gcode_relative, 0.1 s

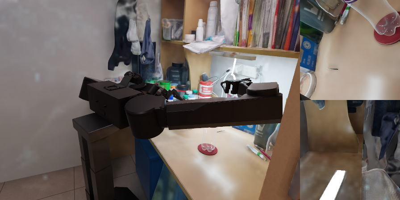R 695 -208 290, 45 89 -4, -89 45 -2, 90. L 467 -47 167, 33 -85 -41, -76 2 -65, 88. Base. Camera -250 -631 540, 62 70 -34, 75 -66 0

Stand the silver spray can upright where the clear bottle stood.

T1 G91 G1 X0.0 Y0.0 Z0.0 A0.0 B0.0 C0.0 S90.7
T2 G91 G1 X-1.0 Y11.6 Z-3.9 A1.8 B-3.9 C-1.4 S58.1
